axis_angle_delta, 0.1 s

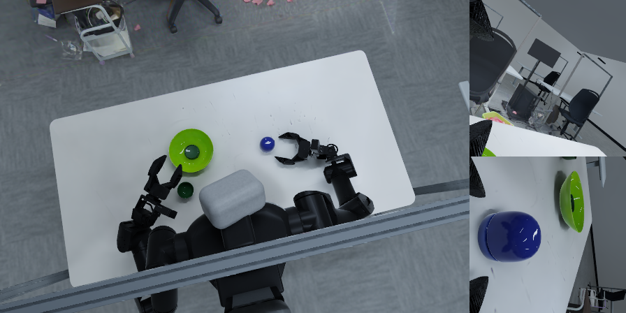R 335 -259 18, 41 86 -31, 90 -43 0, 92. L 334 178 258, 76 -65 0, -32 -38 -87, 92. Camera 53 -3 1477, 19 -4 -98, -23 -97 0

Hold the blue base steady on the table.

right position: 1.1 2.1 -0.7; rotation: 0.78 -0.03 -0.62 0.2; gripper: 9.2
left position: 0.0 0.0 0.0; gripper: 9.2
